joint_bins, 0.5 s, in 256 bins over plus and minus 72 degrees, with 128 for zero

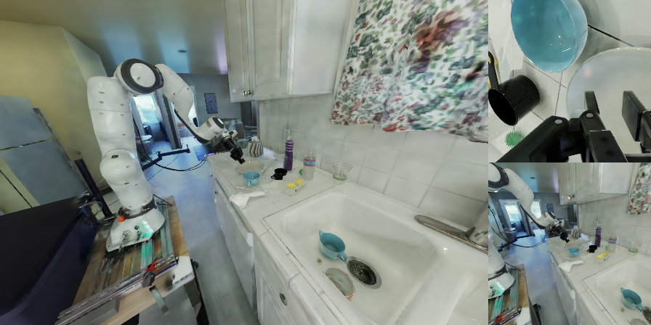R joints 7 10 8 -126 -57 129 47, 573 31 312, 28 -58 -77, -6 79 -61, 26. Camera 154 -693 656, 47 79 -39, 84 -54 -6

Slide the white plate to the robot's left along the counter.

139 141 136 139 126 121 117 76
